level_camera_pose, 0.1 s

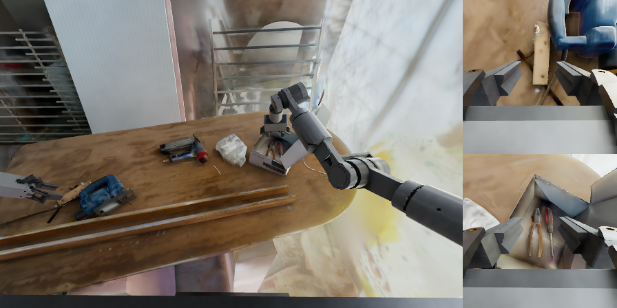R 210 637 749, 19 83 53, 98 -13 -15, 57. L -741 719 472, 34 86 36, 72 1 -69, 55. Base. Camera 789, 0 72 70, 100 0 0
R552659437519583553598487485057 L315680368534586536572501431055 B500500500

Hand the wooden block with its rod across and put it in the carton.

R552659437519583552598487485058 L316684369536587535570500428056
